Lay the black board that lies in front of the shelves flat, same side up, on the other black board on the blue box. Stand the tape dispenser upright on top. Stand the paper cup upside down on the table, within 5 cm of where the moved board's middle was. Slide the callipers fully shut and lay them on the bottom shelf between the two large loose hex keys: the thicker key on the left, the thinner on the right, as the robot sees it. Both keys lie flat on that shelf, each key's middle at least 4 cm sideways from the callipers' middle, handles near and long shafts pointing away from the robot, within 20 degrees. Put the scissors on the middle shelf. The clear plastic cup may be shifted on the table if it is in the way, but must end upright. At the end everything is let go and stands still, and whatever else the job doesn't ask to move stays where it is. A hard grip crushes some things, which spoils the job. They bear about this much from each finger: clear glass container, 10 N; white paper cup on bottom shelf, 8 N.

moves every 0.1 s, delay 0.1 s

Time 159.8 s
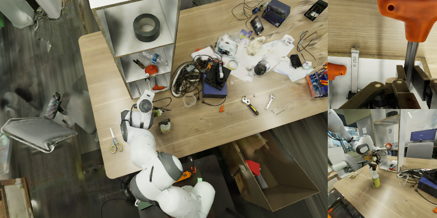C574 R467824352488592536406501465011e496700238

R504521531511497503490
R502520535511497503490
R500523540512498504490
R500516534510498502490
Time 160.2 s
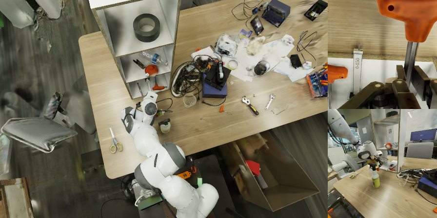C574 R469833359483589543407499464011e500706248

R498515539510499502490e518529536
R494512544509498501490e512533532
R490512550510498501490
R492508541509498500490
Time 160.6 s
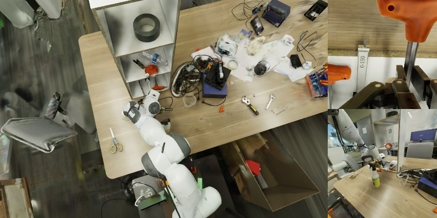C574 R470840368479586547407497464011e505714259

R489505544508498499490
R486502547506498498490
R481500552505498497490
R481498541504498497490
